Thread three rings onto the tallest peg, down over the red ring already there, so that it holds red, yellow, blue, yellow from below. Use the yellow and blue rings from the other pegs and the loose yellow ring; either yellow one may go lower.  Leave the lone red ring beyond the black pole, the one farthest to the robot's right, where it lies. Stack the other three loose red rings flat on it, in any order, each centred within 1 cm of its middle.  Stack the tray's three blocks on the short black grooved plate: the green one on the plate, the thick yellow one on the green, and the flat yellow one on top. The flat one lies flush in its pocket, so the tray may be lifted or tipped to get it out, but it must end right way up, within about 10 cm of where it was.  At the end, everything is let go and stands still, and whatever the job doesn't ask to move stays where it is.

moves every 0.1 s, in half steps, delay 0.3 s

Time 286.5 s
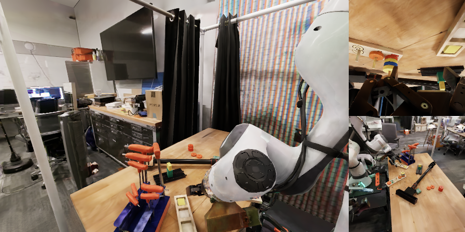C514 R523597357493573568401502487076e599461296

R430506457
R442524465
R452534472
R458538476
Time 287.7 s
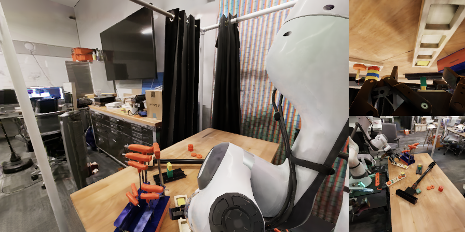C514 R510603346494571570401503488076e585462306

R474508492501498506500
R476504493503498507500
R477502494503498507500
R479500495503498507500
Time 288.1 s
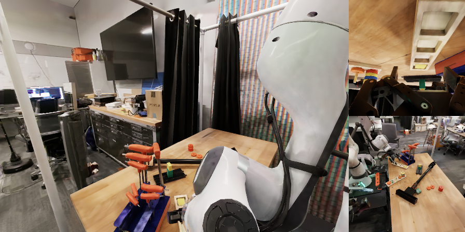C514 R509604345494572569401503488076e583463308

R479500495503498507500
R482502495
R488502497
R494502498
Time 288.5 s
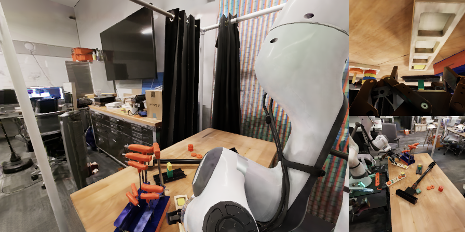C514 R508604345492571570401501488076e582463309

hold
hold
R503500502
R503500502
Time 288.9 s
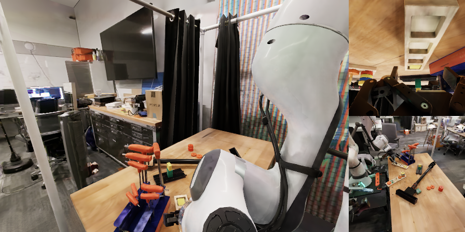C514 R506605344491571570401500488076e581463310

hold
hold
hold
hold
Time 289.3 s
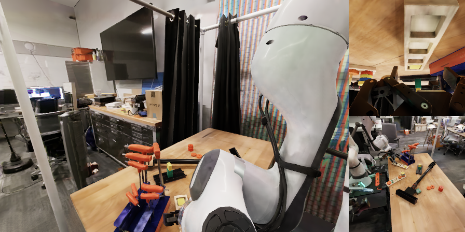C514 R506605345491571570401500488076e580463310

R503508502
R503516502
R505522503
R505528503
R505528503
R502526501
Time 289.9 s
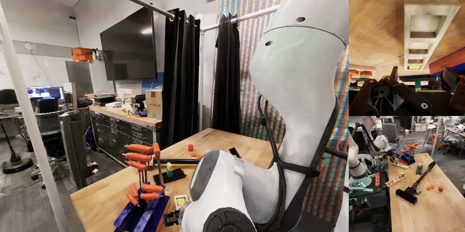C514 R506606345491570570401500487076e579464311

R497524501
R496522499
R494522498
R494518498
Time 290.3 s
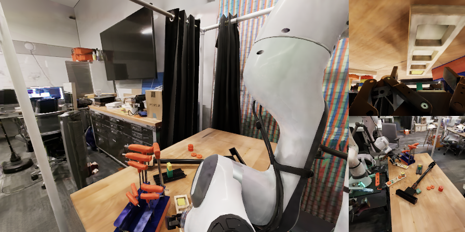C514 R507609346491571570401500487076e577465313

R493512500
R494508501
R494504501
R494502501
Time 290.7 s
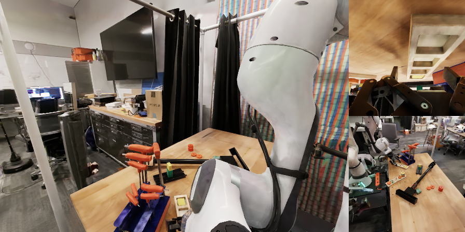C514 R507612345491571570401500487076e574466315

R494500501
R496500499
hold
hold
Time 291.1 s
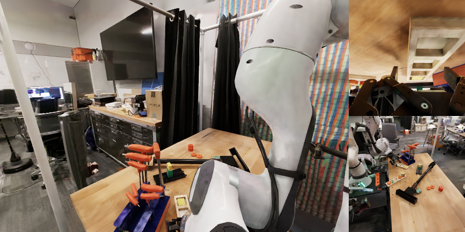C514 R507612346491571570401500487076e574467316

hold
hold
hold
R500500500500500500460
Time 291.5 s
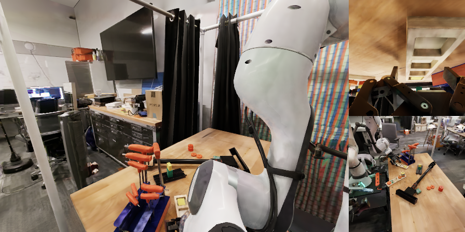C514 R506612346491571570401500488076e573467316

R500500500500500500460
R500500500500500500460
R500500500500500500460
R500500500500500500460
R500500500500500500460
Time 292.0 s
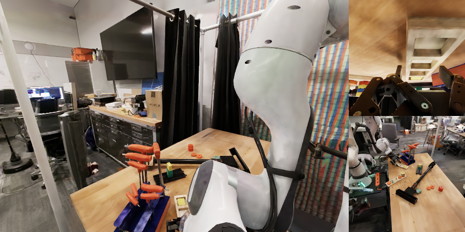C514 R506612346491571570401500488054e573467316

R500500500500500500460
R500500500500500500460
hold
hold
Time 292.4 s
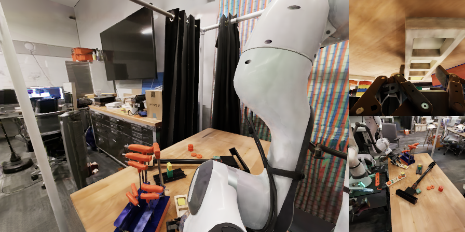C514 R506612346491571570401500488053e574466316

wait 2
R500476500
R500454500
R514430505512492493490
R525412510522484489490
R550406515533478484490
R572406523541476482490
R587410528544478479490
R594412533545478477490
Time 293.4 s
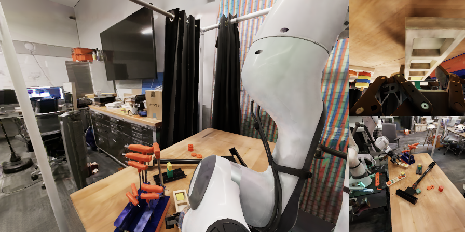C514 R508603347489564576402505482053e580464309

R593416535546480476490
R593420535547480477490
R574440527541484479490
R556458521531488483490
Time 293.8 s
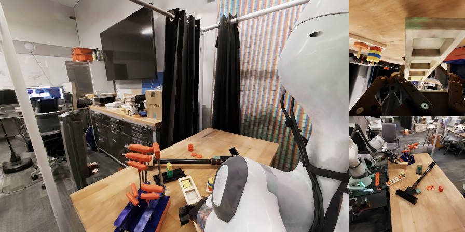C514 R517595350487551585405517475053e588462301

R539474517526490484490
R529482515523492484490
R525488513520492485490
R519496508521480444490
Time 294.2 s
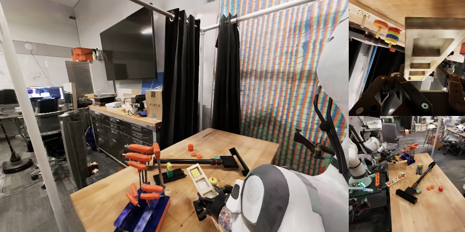C514 R526589353485536592408529474053e594461296

R512498503523468407490
R508498503524460376490
R505496503526456363490
R505496503526454356490
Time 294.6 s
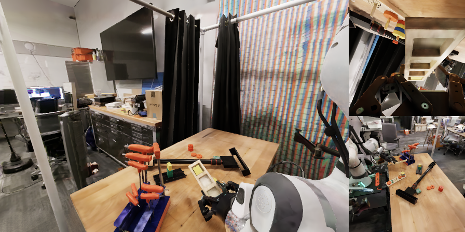C514 R528588354485531594418549471053e593461296

R505496503526452353490
R505496503525452350490
R507496505524452349490
R507498505524452349490
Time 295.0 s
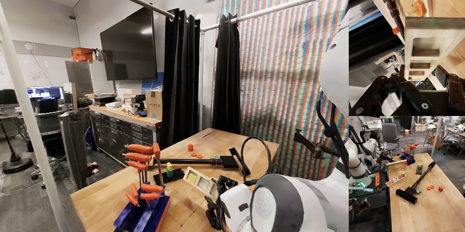C514 R528588354484529594484594469053e593461296

R505496503525452347490
R505496503523452346490
R506496502524454344490
R506496502524454344490
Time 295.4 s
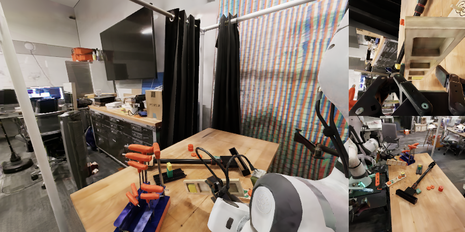C514 R529588354484529594557581485053e593461297

R506496502525454343490
R506496502518468386490
R506494502511482427490
R506494502504492462490
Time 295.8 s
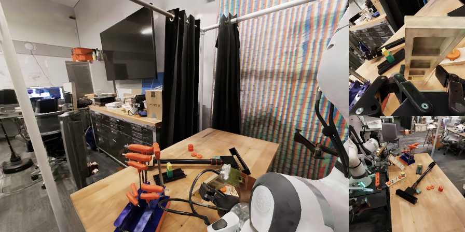C514 R529588355483528594595531508053e593461297

R506494502501498481490
R506494502501502488490
R506494502500502493490
R504494501
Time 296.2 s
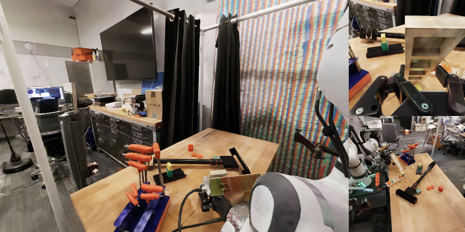C514 R529589355482529594598503518053e593461297

R504494501
R502494501
R500496500
hold
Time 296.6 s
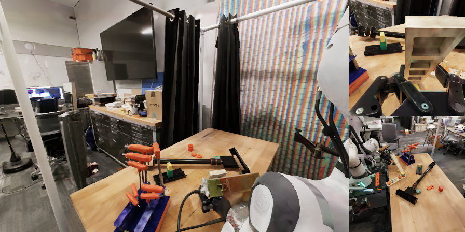C514 R529588355484529594599500517053e593461297

hold
hold
hold
hold
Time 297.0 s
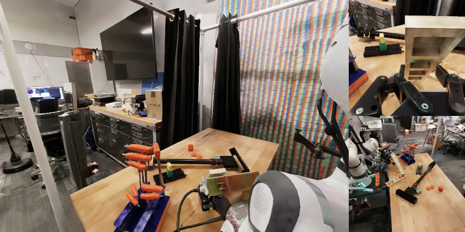C514 R529587355484529594599500517053e594461296

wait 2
R502500501492514543490
R502500501486526585490
R502500501481538620490
R502500501478542635490
